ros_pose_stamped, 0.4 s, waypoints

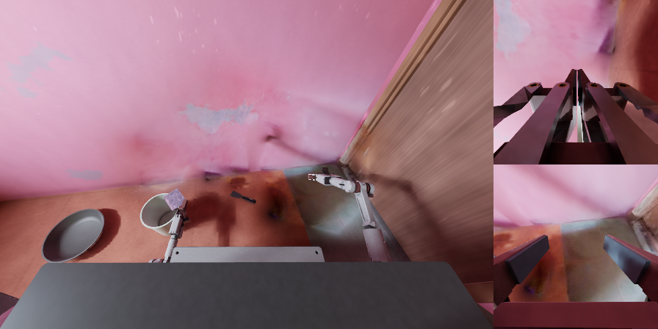R 691 -401 296, 70 1 -71, 1 -100 -1, 78. L 572 362 194, 100 -3 -1, -1 0 -100, 2. Base. Camera 113 -2 1085, 64 0 -77, 0 -100 -1
right_pose: {position: {x: 0.6911, y: -0.4012, z: 0.2964}, orientation: {x: -0.925, y: -0.002, z: -0.380, w: 0.004}}
right_gripper: {position: 0.0780}
left_pose: {position: {x: 0.5718, y: 0.3624, z: 0.1944}, orientation: {x: -0.496, y: 0.510, z: -0.505, w: 0.489}}
left_gripper: {position: 0.0017}
base: {forward: 0.0000, left: 0.0000, turn_left: 0.000}

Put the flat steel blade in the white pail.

left_pose: {position: {x: 0.5834, y: 0.3660, z: 0.2352}, orientation: {x: -0.485, y: 0.502, z: -0.511, w: 0.502}}
left_gripper: {position: 0.0000}
base: {forward: -0.0002, left: 0.0001, turn_left: 0.001}
